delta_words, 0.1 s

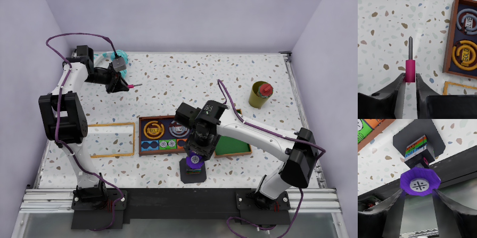R 73 813 295, 1 100 4, 87 1 -49, 44. L -204 820 599, 83 51 23, 28 -2 -96, 14. Camera 964, 1 88 48, 100 -1 0

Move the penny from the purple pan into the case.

R right 1 down 1 tipaway 0 open 1 L right 0 tipaway 0 close 14
